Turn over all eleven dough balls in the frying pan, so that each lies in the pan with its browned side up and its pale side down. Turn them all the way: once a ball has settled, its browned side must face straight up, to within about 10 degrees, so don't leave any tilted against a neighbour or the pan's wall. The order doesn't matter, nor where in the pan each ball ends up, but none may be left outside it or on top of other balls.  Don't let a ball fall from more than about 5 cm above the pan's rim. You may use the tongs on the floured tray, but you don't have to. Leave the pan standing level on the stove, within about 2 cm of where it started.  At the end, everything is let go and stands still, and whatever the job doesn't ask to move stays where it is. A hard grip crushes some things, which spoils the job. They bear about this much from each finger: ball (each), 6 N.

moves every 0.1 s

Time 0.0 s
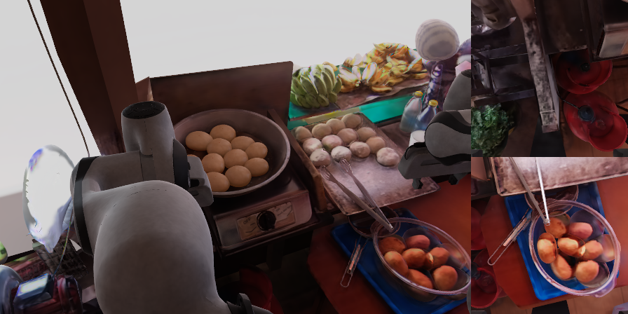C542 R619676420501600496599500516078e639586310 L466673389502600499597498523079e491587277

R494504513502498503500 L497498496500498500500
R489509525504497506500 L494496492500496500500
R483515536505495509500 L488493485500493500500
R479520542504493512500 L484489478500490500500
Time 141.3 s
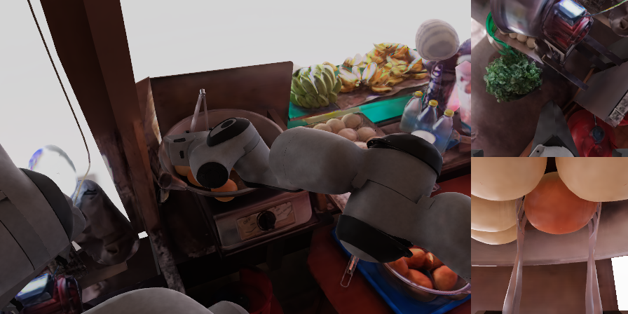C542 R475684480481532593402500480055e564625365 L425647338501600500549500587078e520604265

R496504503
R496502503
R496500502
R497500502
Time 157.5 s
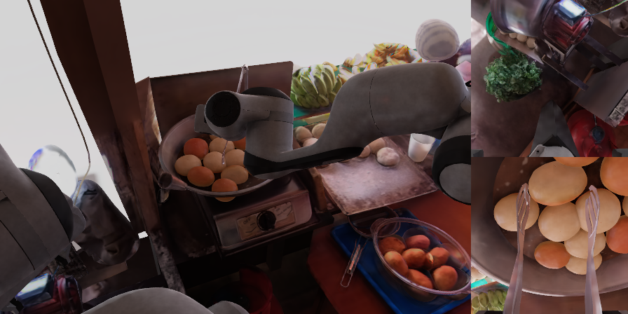C542 R503668463511572569401501515056e593595366 L425647338501600500549500587078e520604265

hold
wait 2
R499486500
R499472500
R498450500
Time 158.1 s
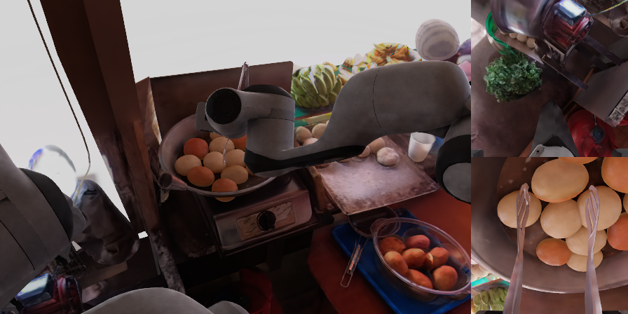C542 R504665463511572569401501515056e594594365 L425647338501600500549500587078e520604265

R497433500
R498423500499502501500
R500421500499505501500
R504425501497511502500
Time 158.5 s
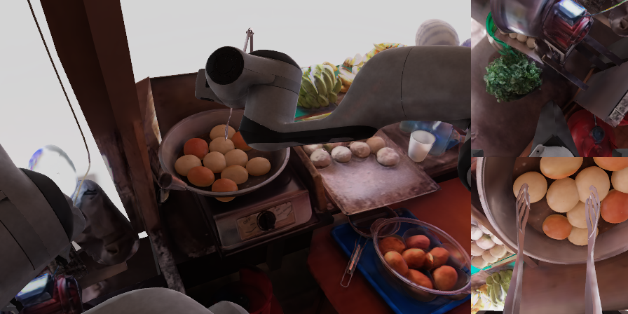C542 R507642463513572568402501518056e599591362 L425647338501600500549500587078e520604265

R507430502496517503500
R509443504495521503500
R510453506495523504500
R509466508495524504500
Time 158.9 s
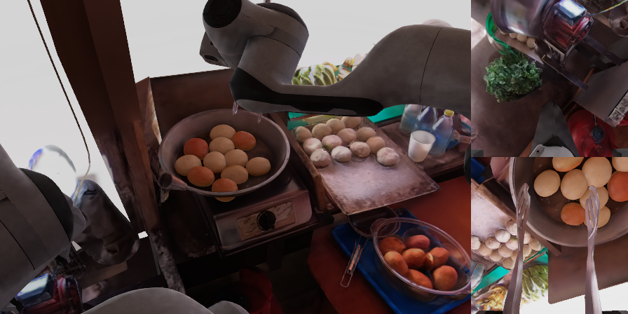C542 R514623461524577559407500538056e599590362 L425647338501600500549500587078e520604265

R508476511496525505500
R507485514497527506500
R508490516497528506500
R509494516497528506500
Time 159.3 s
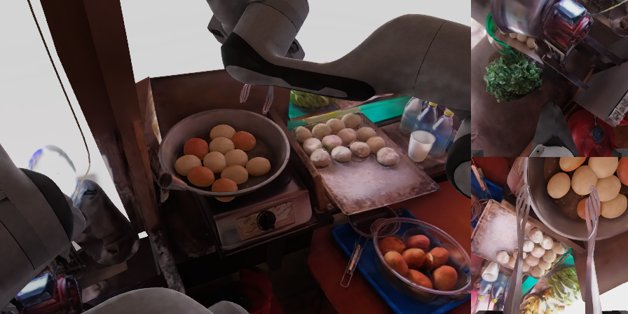C542 R520616461535582546420501559056e596593365 L425647338501600500549500587078e520604265

R510496516497528507500
R511499516498528507500
R512500515498529507500
R513503515498529508500
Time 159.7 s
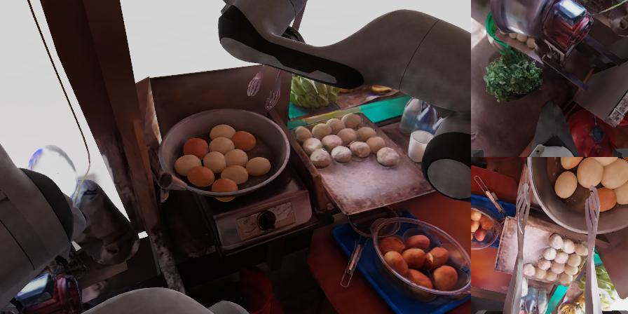C542 R527615462540586531438501579056e592597370 L425647338501600500549500587078e520604265

R513505514498529508500
R514508514499528508500
R516510514499528508500
R517512513499529508500
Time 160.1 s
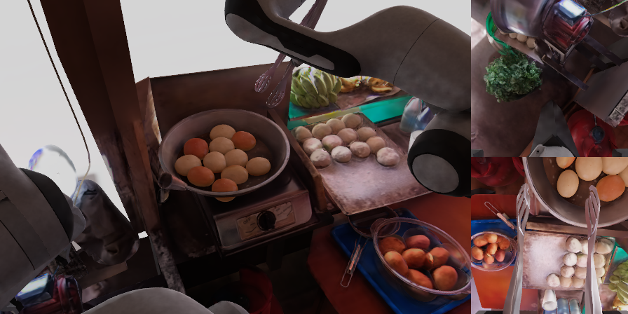C542 R533616463540590516461501592056e591600375 L425647338501600500549500587078e520604265

R519514513499529508500
R520516513499529508500
R521518512499529508500
R523521510499529508500
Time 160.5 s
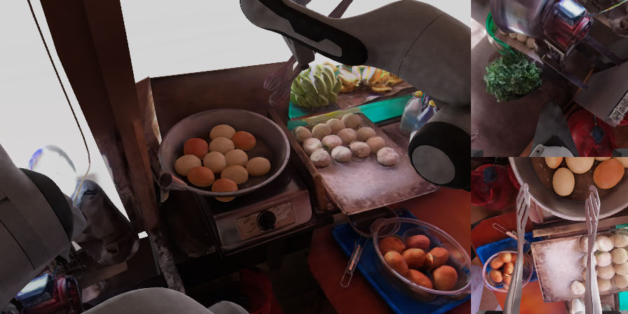C542 R540620465535594503486502599056e594600377 L425647338501600500549500587078e520604265

R525523508499529509500
R527525506499528510500
R528525505500528511500
R530527503500528511500
